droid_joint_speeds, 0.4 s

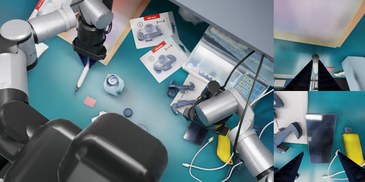R joints -63 -48 69 -95 -70 78 -35, 338 -165 39, 0 0 -100, 11 -99 0, 91. L joints -51 52 -53 -66 82 92 59, 302 297 29, -37 -6 -93, 17 -98 0, 16. Camera 87 -59 1286, 18 12 -98, 55 -84 0

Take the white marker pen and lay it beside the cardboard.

[0.02, 0.03, 0.01, 0.06, 0.03, -0.03, -0.02, 0.11, 0.00, 0.00, 0.00, 0.00, 0.00, 0.00, 0.00, 1.00]
